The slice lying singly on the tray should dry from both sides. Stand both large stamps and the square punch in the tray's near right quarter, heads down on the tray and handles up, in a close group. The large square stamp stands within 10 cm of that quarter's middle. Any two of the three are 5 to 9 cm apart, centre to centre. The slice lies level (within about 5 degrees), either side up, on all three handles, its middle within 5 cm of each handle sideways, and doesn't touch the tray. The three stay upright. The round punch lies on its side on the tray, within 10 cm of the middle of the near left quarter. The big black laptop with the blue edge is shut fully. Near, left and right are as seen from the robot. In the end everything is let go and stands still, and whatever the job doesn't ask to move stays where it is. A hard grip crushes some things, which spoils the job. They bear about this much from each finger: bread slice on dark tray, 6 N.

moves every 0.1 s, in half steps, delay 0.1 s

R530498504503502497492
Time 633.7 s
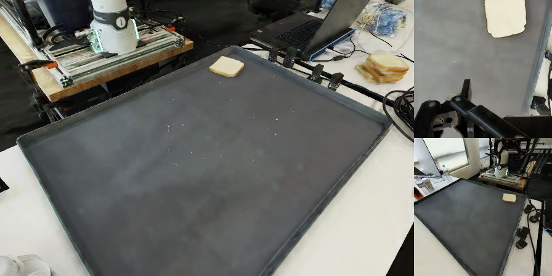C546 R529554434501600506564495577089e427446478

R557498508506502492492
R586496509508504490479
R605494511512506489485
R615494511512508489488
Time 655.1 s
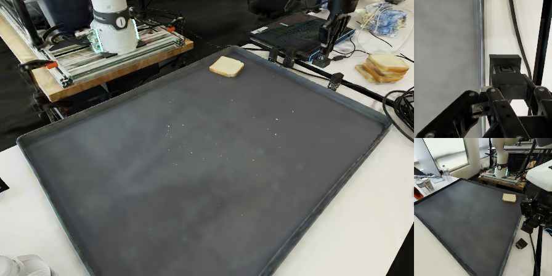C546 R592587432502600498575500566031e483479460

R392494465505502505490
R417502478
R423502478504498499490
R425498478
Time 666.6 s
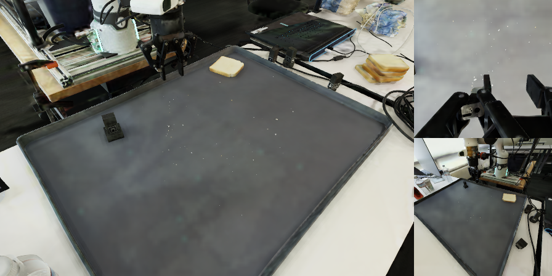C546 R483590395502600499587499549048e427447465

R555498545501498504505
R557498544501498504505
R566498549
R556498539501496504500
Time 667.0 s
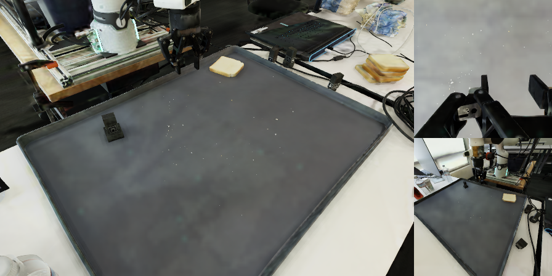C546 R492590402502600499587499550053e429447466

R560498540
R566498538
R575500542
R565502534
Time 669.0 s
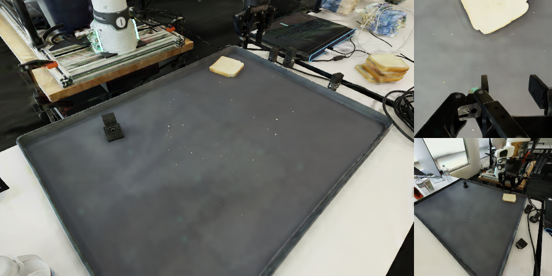C546 R539587437504600499584497554053e447451467

R573514541502498508505
R575516542502498508505
R582514547502498508500
R570514539502498508500
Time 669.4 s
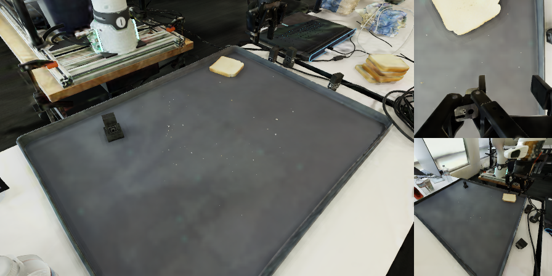C546 R549587444504600499584497555058e453454466

R573516541502498508500
R577516542502498508500
R585516548502496508500
R571518541502498508500
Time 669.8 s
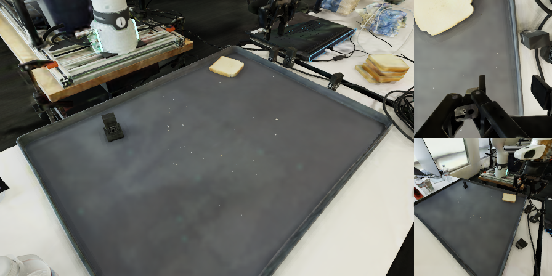C546 R559587451504600500583497556058e458457466

R573518543502498508500
R570518539500498508500
R570518539500498508500
R564518537502498508500
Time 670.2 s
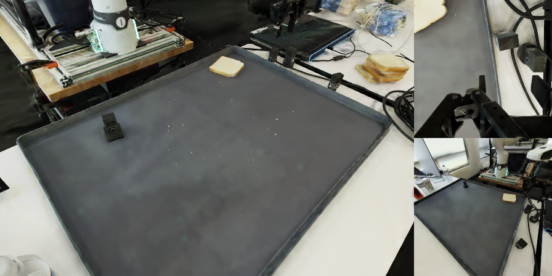C546 R568587458504600499582497556058e464460467

R554518529502498508500
R544518523502498508500
R537518516500498508500
R532518515500498508500
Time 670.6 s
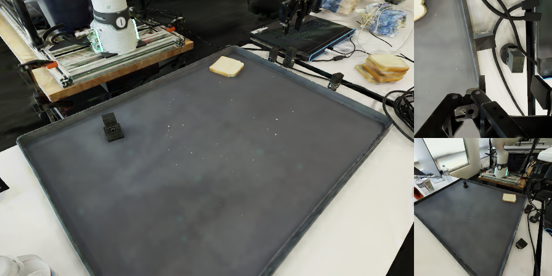C546 R575587462504600500582497557058e469463467

R528518514500500508500
R526518515502500508500
R525518513502500508500
R523516513502498508500
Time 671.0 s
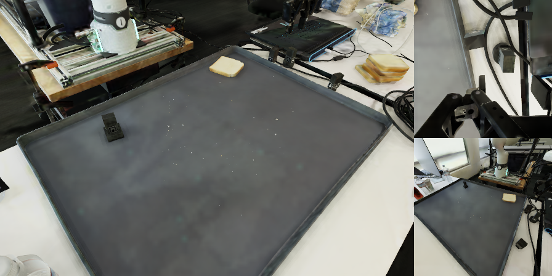C546 R578587464503600500582497557058e471464468

R521516512500498508500
R515516511500498508500
R512518508499500506500
R507518505501500506500
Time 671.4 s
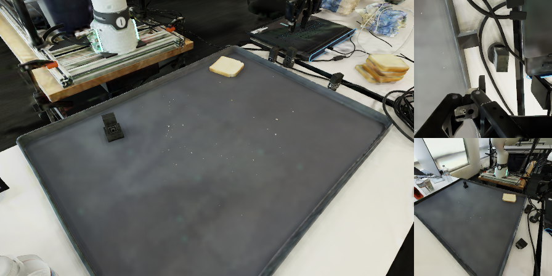C546 R579587465503600500582498558058e472465468

R507518503501500506500
R507516503501500506500
R506516501501500506500
R504516501501500506500
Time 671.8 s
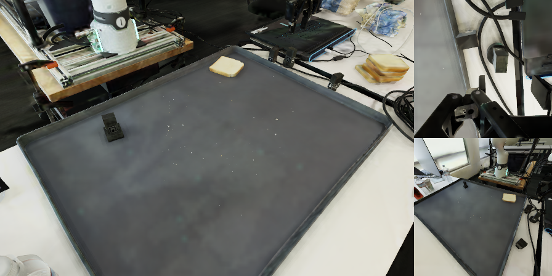C546 R580588465502600500582498557058e473466468

R504512501
R504506499
hold
hold
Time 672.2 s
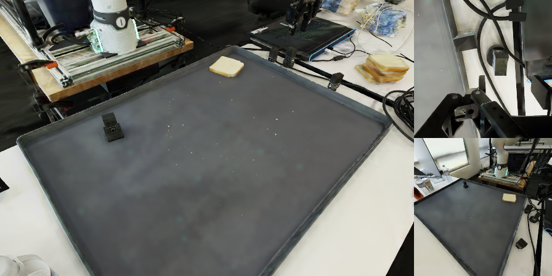C546 R581590465500600500582500557058e475468467

R498496500
R496496501
R496498501
R496498501
R496498501
R496498501
R496498501
R498518500
R500538500500504500500
R502558500500506500500
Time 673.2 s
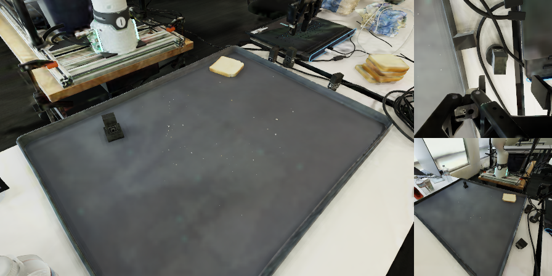C546 R581590465500600500582500557058e476469467

R506572501500508500500
R512560499499506496500
R514554499499504494500
R516548496499502494500
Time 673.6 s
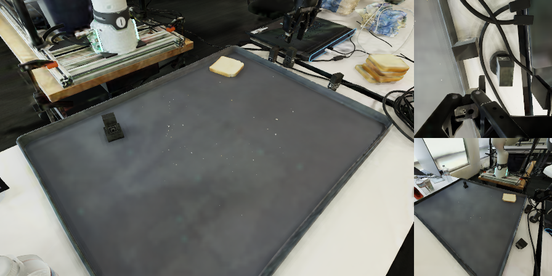C546 R579598466498600501584501555058e478471466

R516536496
R514536497
R516534496499500494500
R516534496499500494500
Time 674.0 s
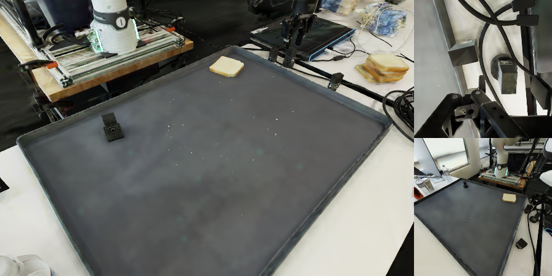C546 R579603465498600501584501554058e480473466

R516532496499500494500
R514530497497500495500
R512528497497500495500
R512528499497500495500
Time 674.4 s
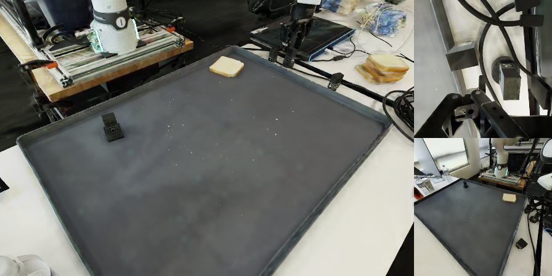C546 R579606465498600501584502555058e481475465

R512524499499500494500
R512520497499500494500
R512514497499500494500
R512512497499500494500
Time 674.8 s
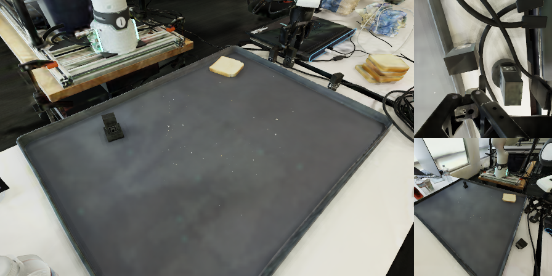C546 R579608466498600501584502555058e482476466

R512510497499500494500
R510510498
R506508499
R502504500
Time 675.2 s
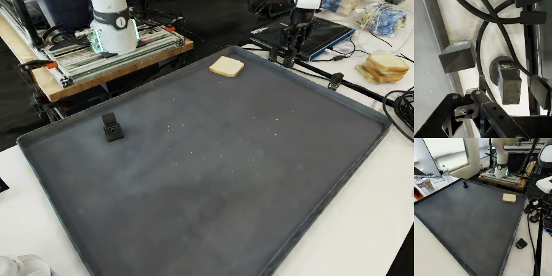C546 R580609465500600500584500555058e482476466

hold
hold
hold
hold
R498498502500502500460
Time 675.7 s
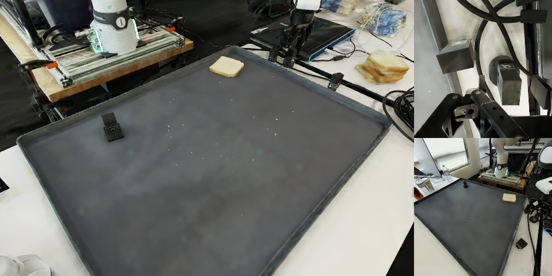C546 R580609465500600500584500555058e483477466

R498498502500502500460
R498498502500502500460
R498498500500500500460
R498498500500500500465
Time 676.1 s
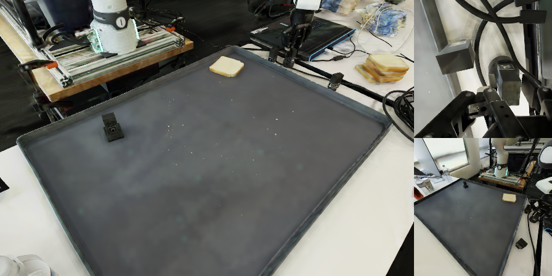C546 R580609465500600500584500554027e483477466

R498498500500500500473
R498498500500500500481
R498498500500500500481
R498498500500500500481
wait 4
R498470500
R498442500
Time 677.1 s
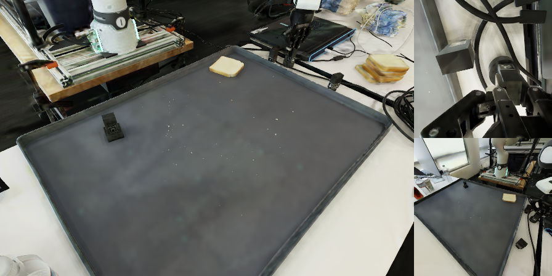C546 R581609465500600500584500554019e482476466

R498406500
R490382502
R462384488
R435396476
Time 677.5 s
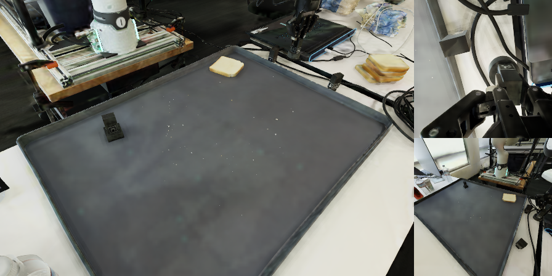C546 R582595464503600499585498553019e477470467

R411434461501498506490
R397466452503498505490
R392488447503496505490
R415498462503496505490
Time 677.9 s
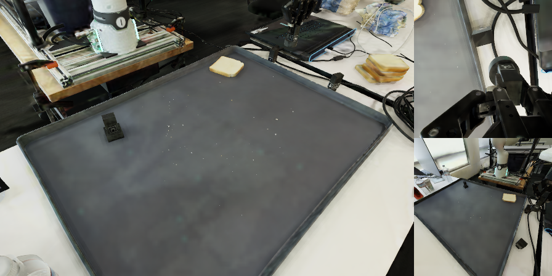C546 R571587458501600499586500551019e468462467

R424500464
R426498463
R418496457
R434494462
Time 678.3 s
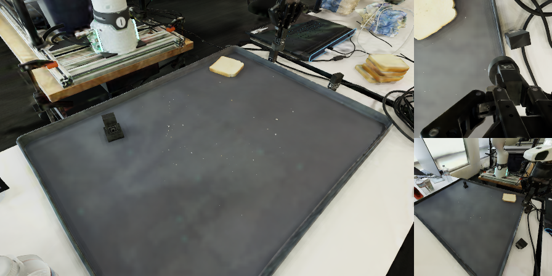C546 R560587452499600499586501551019e461458466

R431492460
R429492459502496498490
R420494453
R434494462
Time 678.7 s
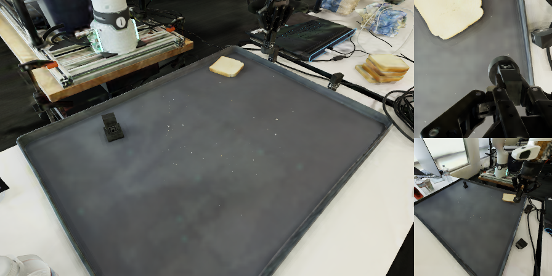C546 R550587445499600500586501550019e455455466

R431492460
R431492460
R424492454502496498490
R438492463
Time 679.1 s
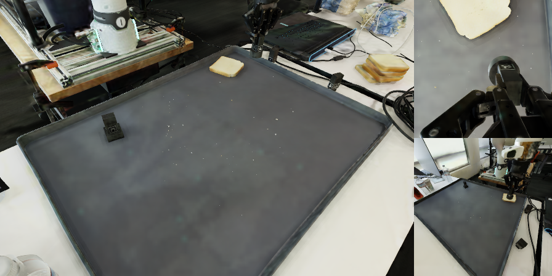C546 R540587439499600500587501550019e449452466

R435492459
R433492458
R425494451
R440492460
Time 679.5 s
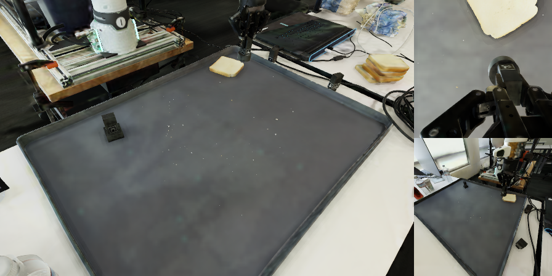C546 R529587432499600500587501549019e443450467

R438492461500496498490
R435492459
R427492451
R442492460
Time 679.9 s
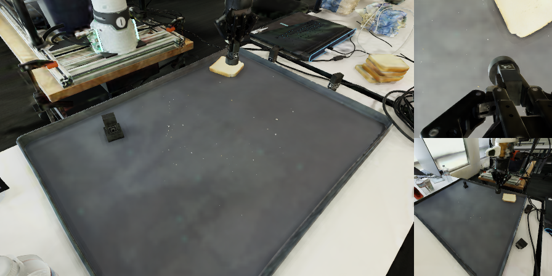C546 R519587426499600500587501548019e438449468

R439490456
R436490455
R427492449499496496490
R443492458
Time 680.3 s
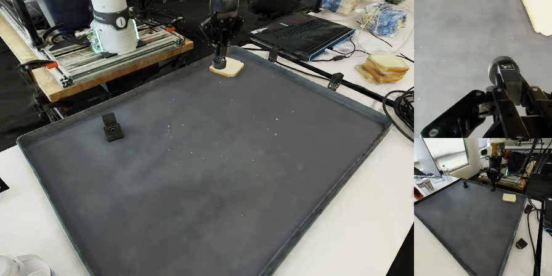C546 R509587420499600500588501548019e433447468

R439492456
R436492455
R429492448
R443492456
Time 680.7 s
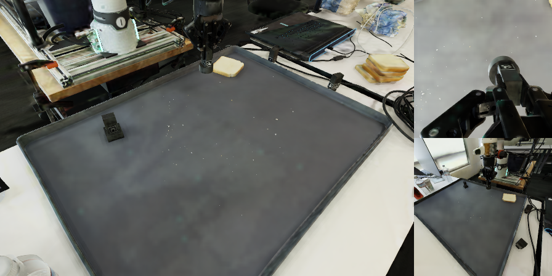C546 R499587414500600501588500547019e428447469

R440490454500496498490
R436490451
R428492445
R440492454498494498490
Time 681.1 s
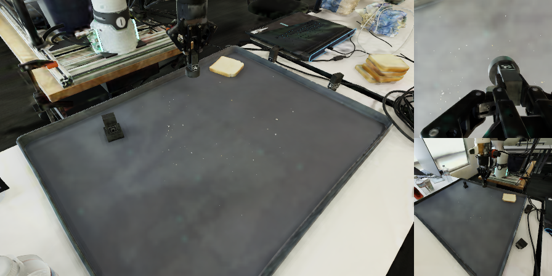C546 R490587407500600501589499546019e425446469

R438492451498494500490
R435492449496494501490
R423492442496494501490
R437492449496494501490
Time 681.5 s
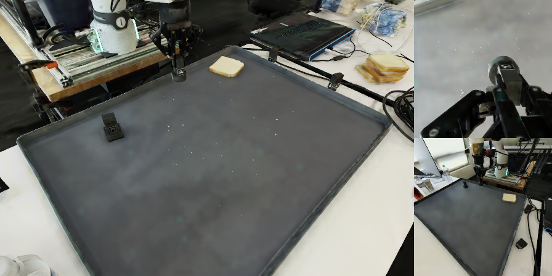C546 R480587402501600502589499545019e422446470

R433490448496492501490
R430490444496492501490
R420492438496492501490
R435492447496492501490
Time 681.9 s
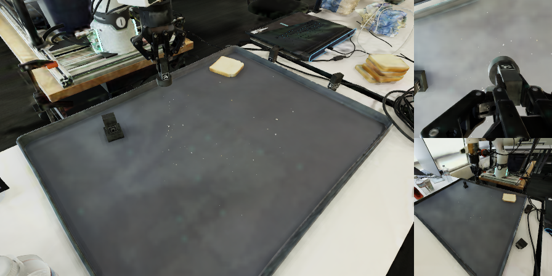C546 R470587395501600502590498544019e420446469

R432492446497494503490
R429492442495494503490
R419492434495494503490
R433492441495492503490
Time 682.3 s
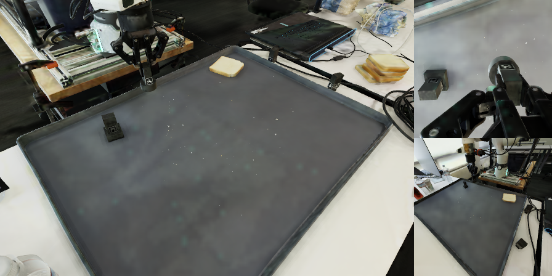C546 R461587390502600502590498544019e418446469

R437510440497492503490
R439530440497492503490
R448536444497492505490
R460556452499494504490
